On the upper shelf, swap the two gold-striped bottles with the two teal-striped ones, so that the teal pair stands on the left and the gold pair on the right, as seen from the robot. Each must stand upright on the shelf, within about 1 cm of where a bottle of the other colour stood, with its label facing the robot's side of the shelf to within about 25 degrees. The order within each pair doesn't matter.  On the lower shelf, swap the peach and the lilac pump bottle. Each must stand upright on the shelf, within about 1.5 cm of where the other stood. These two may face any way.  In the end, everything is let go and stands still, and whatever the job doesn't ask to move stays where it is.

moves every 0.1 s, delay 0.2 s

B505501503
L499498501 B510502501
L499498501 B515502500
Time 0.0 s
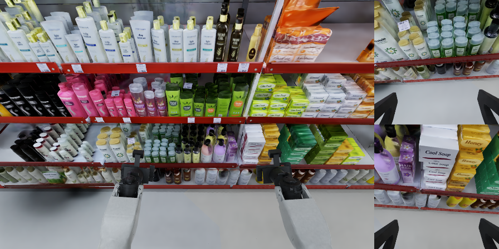C547 R587684359507561579599485502089e579653208 L443688360493564576599514498089e450653211 E500547

B518503500
B519504501
B519504501
B519504500
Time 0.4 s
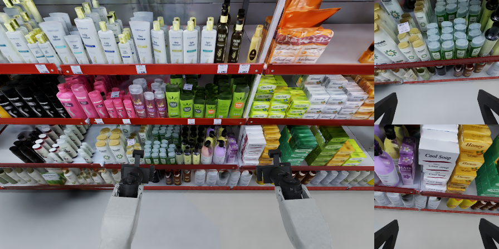C547 R591688357509561579599485500089e579656206 L447691362495564576599514496089e450656211 E500547

B520504500
B520504500
B520505500
B520505500
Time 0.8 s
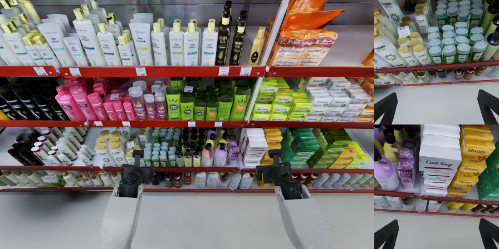C547 R589685359508561579599485502089e580653207 L445688360493564576599514498089e452653210 E500547

B519505500
B519504500
B519504500
B519504500
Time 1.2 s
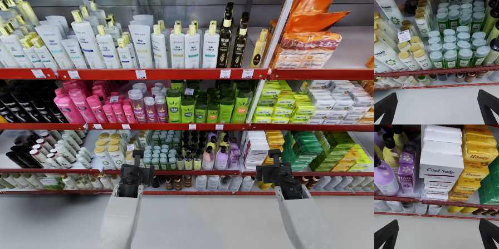C547 R590687360507561579599485503089e582655209 L446690361492564576599514498089e453656211 E500547

B520504500
B520505500
B520505500
B520505500
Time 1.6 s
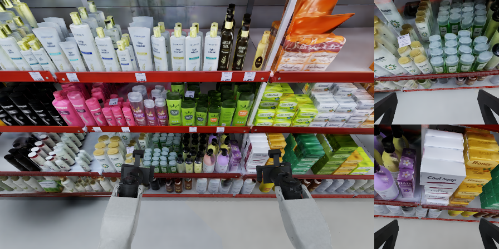C547 R590688360507561579599485503089e583656209 L446691360492564576599514498089e454657210 E500547

B520504500
B519504500
B519504500
B519504500
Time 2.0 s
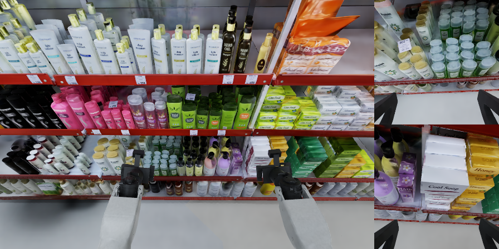C547 R588687357508561579599485502089e580655206 L444690359493564576599514498089e451655209 E500547

B519504500
B520504500
B520505500
B520505500
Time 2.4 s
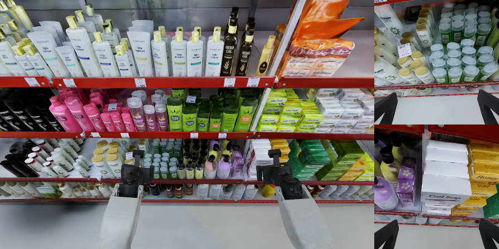C546 R586686359507561579599485503089e579654207 L442689359492564576599514499089e450655209 E500547

B520505500
B520504500
B519504500
B519504500
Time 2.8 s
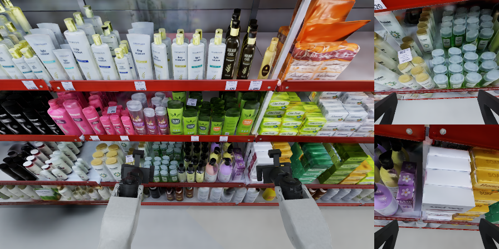C546 R589684360508561579599485501089e580652209 L445687363493564576599514497089e451653212 E500547

B519504500
B519505500
B520505500
B520505500
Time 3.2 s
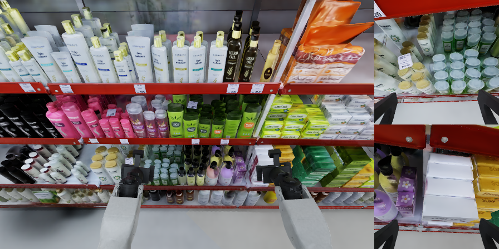C547 R588686358508561579599485502089e579654207 L444689360493564576599514497089e450655210 E500547

B520504500
B515503500
B510502500
B505502500
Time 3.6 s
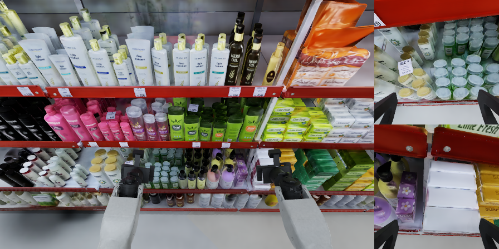C547 R588687361507561579599485503089e580656209 L444691362492564576599514498089e451656211 E500547

hold
hold
hold
R492503497502500501471 L509502498501503499470
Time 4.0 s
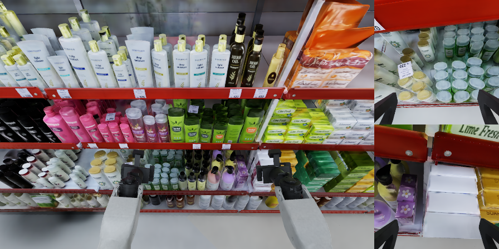C547 R588683356507561579599485502089e580652204 L444687357493564576599514498089e451652207 E500547

R484507494504500502471 L518504495502505498470
R478511489505500502484 L526506492503508497483
R472515486504499503500 L529508490503508497500
R473515486504499503500 L528508490503508497500
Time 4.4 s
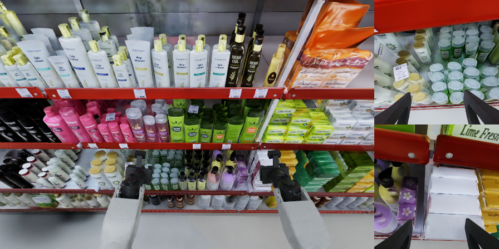C547 R585684355507557582599486501058e577652202 L450688356498562578599512493058e451652205 E500547

R476514487505500503500 L527507491503508497500
R476515488505500503500 L528506491503509497500
R475517487505500503500 L527506491503509497500
R475519489505500503500 L527507490503508497500
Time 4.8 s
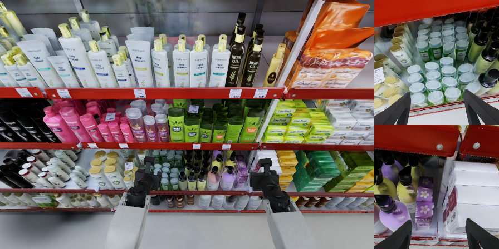C547 R575689351504551586599490501059e572652196 L461690353510558581598508482059e450652201 E500547

R476520490505500503500 L527507490503508497500
R477521491505500503500 L528508490502509497500
R478522492506500504500 L528508491502509497500
R480523494506500504500e499500498 L526508491503508497500
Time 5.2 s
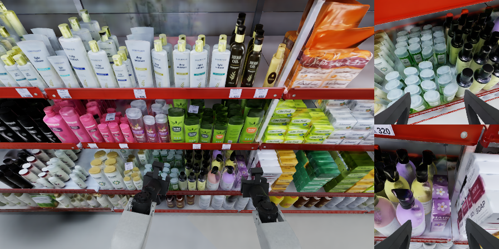C547 R566695348502543590600494501059e567652192 L473692349523554581595505470059e449651198 E500547

R481525495505500503500e502500501 L527507491503508497500
R482524499506499503500 L528509490502508497500
R487522502507500503500 L526508491502508497500
R493512505505500502500 L515505494502505498500
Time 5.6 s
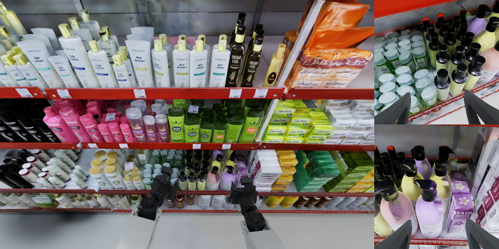C547 R556705346498535593600499502059e565652192 L484694346534549580592502460059e448651196 E500547

R493508509e504501513 L512505495502504499500
R495507512e506502515 L513505495502504499500
R495504515 L515505494501505498500
R499504513 L513504495501504498500
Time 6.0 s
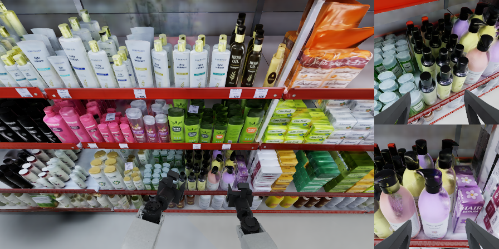C547 R552710348498532595600501502059e564652195 L490696344540546579589501454059e448651196 E500547

R501503507 L506502498
R500502505 L505502498500502500500
R500502506e507500508 L506502498500502500500
R500502508e508501510 L508502497501503499500
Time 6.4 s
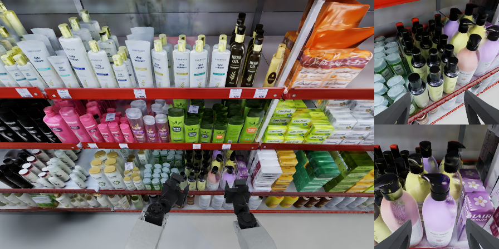C547 R553711351498531595600500502059e565652200 L494697343544544578587500451059e448651196 E500547

R501501509 L507502497501503499500
R502500509 L507503497
R501501506 L505502498500502500500
R501500504 L503501499
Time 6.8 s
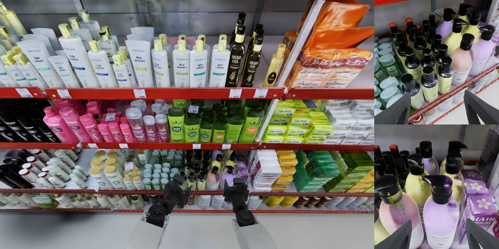C547 R552712354498531595600500502059e566652202 L497698342547543577586500448059e448651196 E500547

hold
hold
hold
R502499510
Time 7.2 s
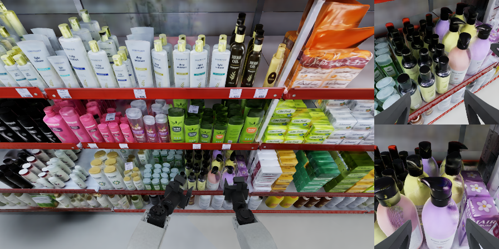C547 R552712355498531595600500502059e567653205 L497698341547543577585499448059e448651196 E500547

R503498520
R503499529
R501500533
R499503530
R497504525
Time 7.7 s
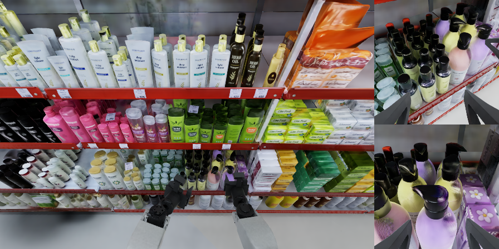C547 R554713363499532595600500502059e566652211 L497698341548543577585500447059e448651196 E500547

R496502515
R498501508e505499510
R499500502500500500460e506500504
R500501500500500500460
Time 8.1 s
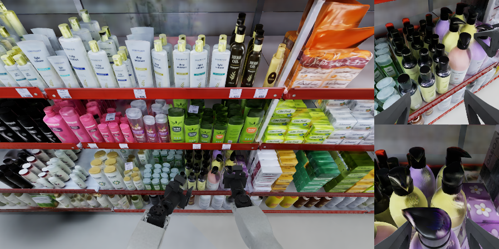C547 R554713371499531595600501501059e566652220 L497698341548543577585500447059e448651196 E500547

R502501500500500500469
R501501499500500500486
R501502499499500499486
R501501499499500500486
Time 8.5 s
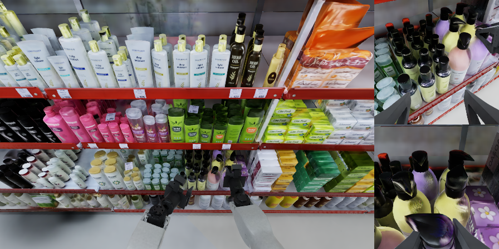C547 R553713371498531595600501502030e567652220 L497698341548543577585500447059e448651196 E500547

R500492500
R500484501
R501479500
R501471502
R500468500
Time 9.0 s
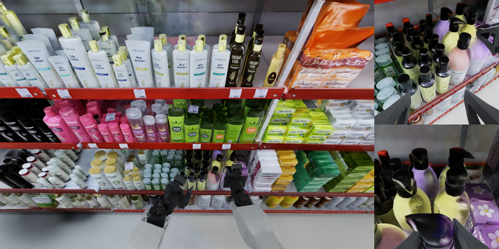C547 R553713369498534594600501502030e567652218 L497698341548543577585500447059e448651196 E500547

R499468497503500500490
R499477487503500500490
R499485478503500500490
R499490473
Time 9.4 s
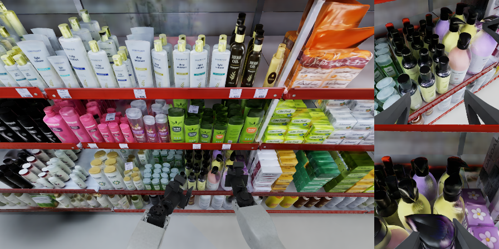C547 R553705366498534594600501502030e569652212 L497698341548543577585500447059e448651196 E500547

R498492471
R499490472
R500487474503500501490
R505487475503500501490
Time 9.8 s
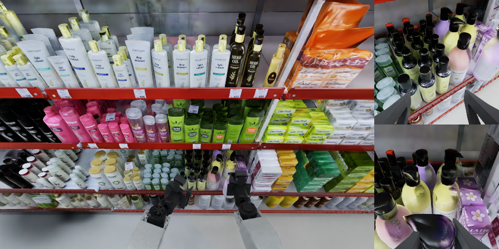C547 R554706354499535594600500501030e570652201 L497698341548543577585500447059e448651196 E500547

R508488476503500500490
R515488480504500500490 L509502503
R522487485504500500490 L518504506
R529487492504501500490 L526505509
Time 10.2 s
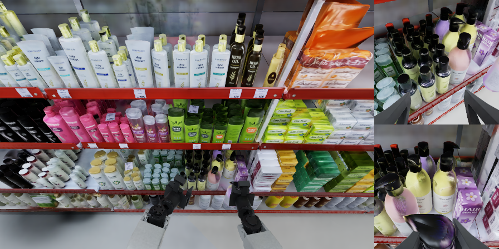C547 R556706343498536593600500502030e573651191 L498698341548543576585500447059e449651197 E500547

R531485497504501500490 L530504511
R529485500504500501490 L531504511
R527485500504499501490 L529504511
R528486500504500500490 L528504512
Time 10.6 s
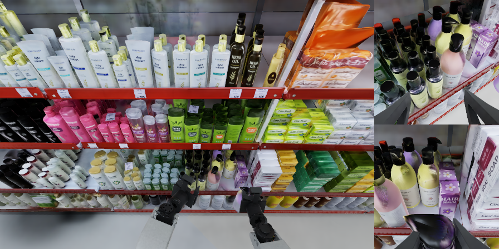C547 R568706338499535594600501501030e579650186 L508701344548544576584500446059e454652201 E500547

R529487500503500500490 L529505512
R529487500503500500490 L529506513501499499500
R527486500504499500490 L527505514
R517486502504499500490 L517503510
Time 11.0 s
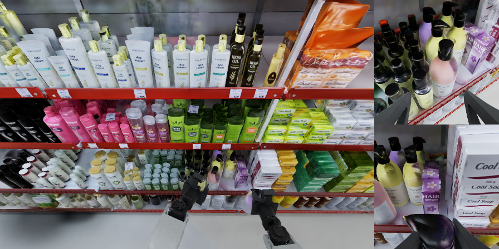C547 R579706336499536593600501501030e584649183 L519704348548543576585500447059e460653206 E500547

R513487503504500500490 L512502511
R512487503503500501490 L510505511
R512487503503499501490 L510506512e502499516
R511488503503499500490 L511502510e500499515
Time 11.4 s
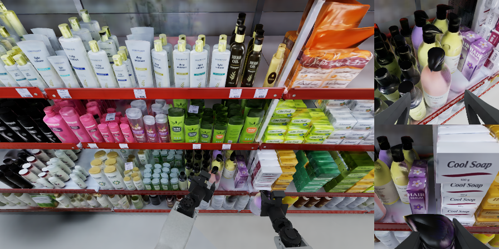C547 R587706335499535594600500501030e589648182 L524707352548543576585500447059e465652210 E500547

R508487504504500500490 L507499506
R506487504504500500490 L501501507
R504488504504500501490 L499503507
R506489504503500500490 L502504507
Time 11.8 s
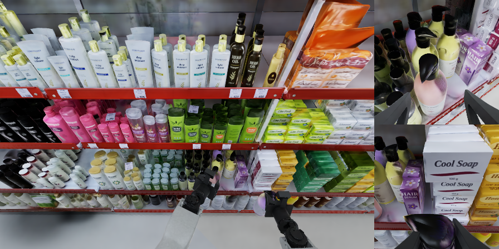C547 R590705334499535594600500501030e590647182 L528707354549542576584500446059e466652215 E500547

R508488504503500500490 L503501508
R508488504503500500490 L504501508e498499510
R506489503503500500490 L504500506e496499509
R502489504503500500490 L503499503
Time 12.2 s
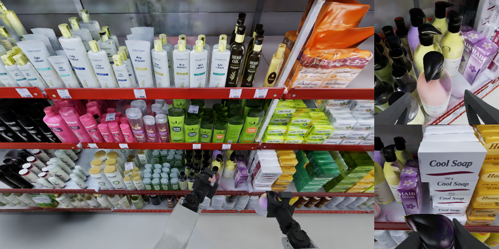C547 R593705334499535594600500501030e591647181 L528709356548543577585499447059e466652217 E500547

R500489505503499501490 L497500502
R499488505504499501490 L496501501
R500488505504500500490 L497501501
R501489505503500500490
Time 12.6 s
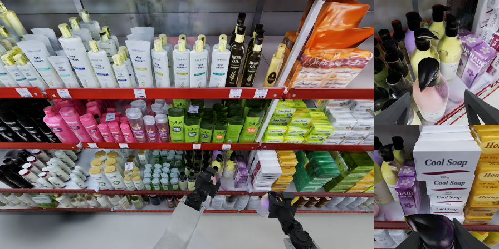C547 R593706333498535594600501502030e592647181 L530709357549543576584500446059e465652219 E500547

R500489505
R499490505
R499492504
R500496503
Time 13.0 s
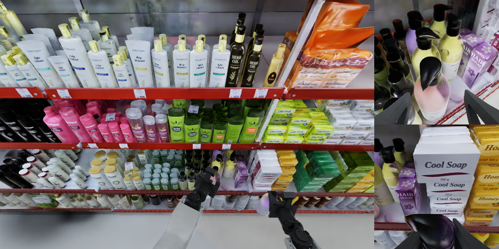C547 R594704334498534594600501501030e592647181 L530709357548543576585499447059e465652219 E500547

R500498502
R500498501
hold
hold
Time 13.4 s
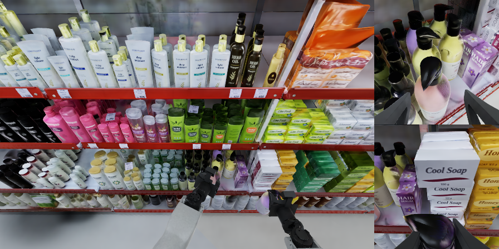C547 R594703335498533594600501502030e592647181 L530709357548543576585499447059e465652220 E500547

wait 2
L501503508
L502505517
L507507524
L514505527
L518504523
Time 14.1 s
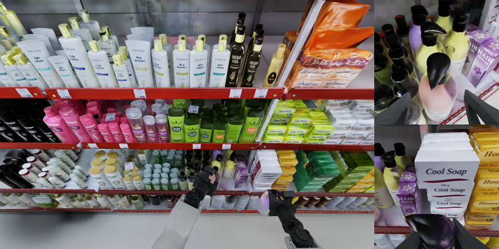C547 R594703335498533594600501502030e592647181 L528713362547544577585500448059e467651224 E500547

L517504519e508493527
L512502511e500496518
L506502505
L500499503501500500460
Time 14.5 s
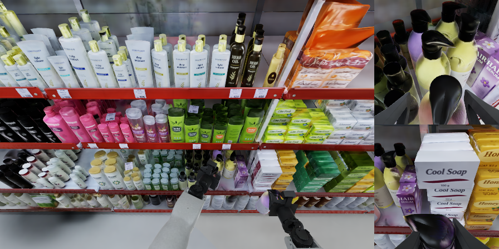C547 R594703335498533595600501502030e592647181 L535715369548543576585499447059e470649233 E500547

L498501500501500501460
L499502498500500501469
L499501498500501500485
L499501499500500500485
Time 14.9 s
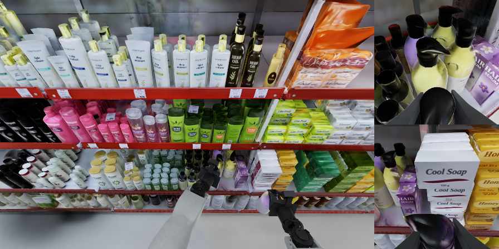C547 R594703335498533595600501502030e592647181 L535713370548542577585500447030e470649235 E500547

L499502499500500501485
L500490498
L500479498
L504469498
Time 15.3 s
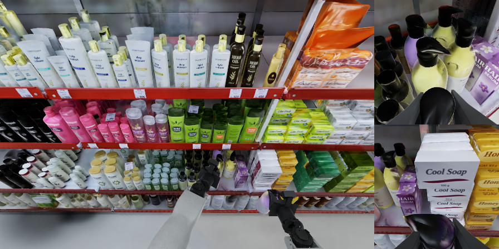C547 R594703335498533595600501502030e592647181 L535714370548543577585500447030e470649234 E500547

L510463499
L521467500502502498490
L530474500502502497490e505499502
L538483502502502498490e510497509
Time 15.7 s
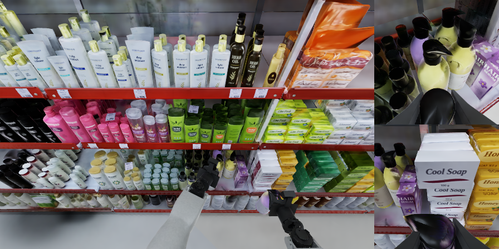C547 R594703335498533594600501502030e592647181 L533707368545546576586501448030e468650231 E500547

L542484506502502498490
L539483516503502497490
L534482520504502497490
L527482517504502497490
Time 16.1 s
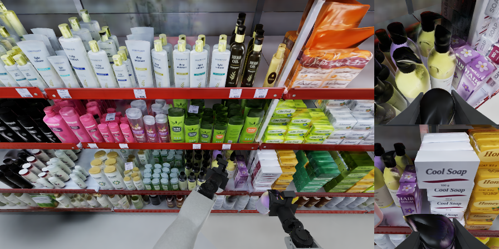C547 R594703335498533594600501502030e592647181 L545708366547547575584500446030e471649233 E500547

L520489512503501498490e504494518
L516496508503501498490e501495516
L512499507502502498490
L506494509503501498490
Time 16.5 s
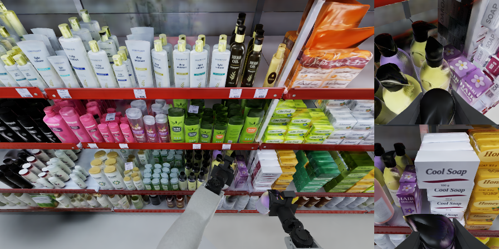C547 R594703335498533594600501502030e592647181 L552709368548546574584501445030e475647238 E500547

L507492508503500498490
L510490507503501498490
L511491507503501498490e499497510
L511491506503501497490e498497511
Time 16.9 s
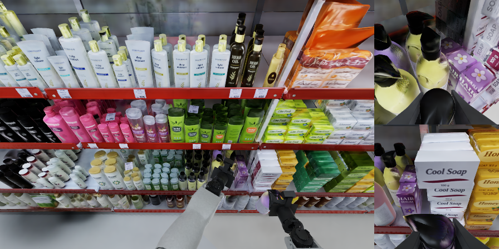C547 R594703335498533594600501502030e592647181 L551713369548547574584501445030e474647241 E500547

L509490507503501497490
L505492507502501498490
L506491506
L506491505
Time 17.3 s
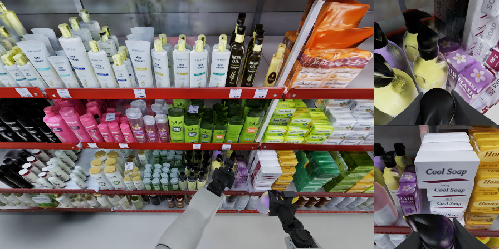C547 R594703335498533594600501502030e592647181 L552714369549546574584500445030e474646242 E500547

L506492504
L506491504
L505492503
L506493503
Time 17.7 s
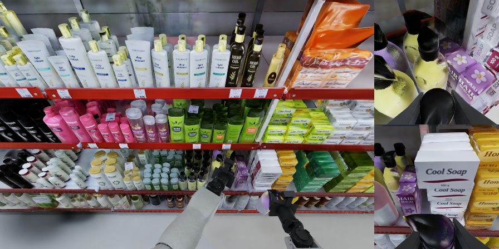C547 R594703335498533594600501502030e592647181 L552714370549545574583500445030e474646243 E500547

L505493503
L504494502
L502496501
hold
hold
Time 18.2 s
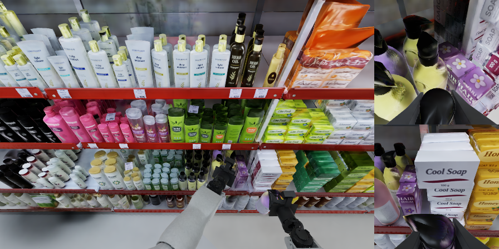C547 R594703335498533594600501502030e592647181 L553712370549544575583500445030e474646243 E500547

hold
L501500496
L501501493
L500506494
L497513496
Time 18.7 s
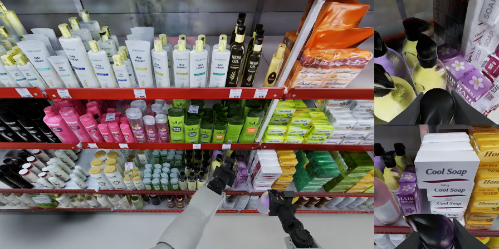C547 R594703335498533594600501502030e592647181 L554711370550543575583500445030e474646243 E500547

L497512498
L499507499
L499504499500500501522e494499505
L498504498500499501522e494499504
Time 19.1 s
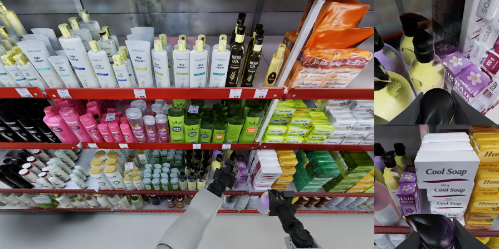C547 R594703335498533594600501502030e592647181 L554713369550543575583500445030e475646243 E500547

L496505500499500501518
L490511499497499502500
L495511495
L497508495
